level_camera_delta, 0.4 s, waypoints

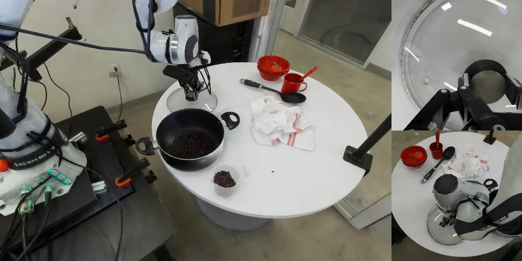R -44 588 761, 0 100 0, -81 0 58, 46. Camera 634, -3 74 67, 100 4 0

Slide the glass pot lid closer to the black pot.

R491487494499500501460
